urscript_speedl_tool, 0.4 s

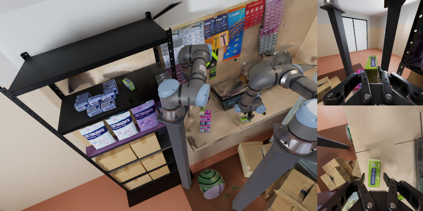R 631 1351 967, 0 100 0, -13 0 99, 64. L 194 1101 963, -18 27 -95, -98 0 18, 37. Camera 1428, -14 72 68, 98 19 0

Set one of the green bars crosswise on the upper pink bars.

speedl(in_tool([0.002, 0.002, 0.032, 0.00, 0.00, 0.00]), a=5) # right
rq_move(69) # right
speedl(in_tool([-0.019, -0.001, 0.006, 0.00, 0.00, 0.00]), a=5) # left
rq_move(255) # left
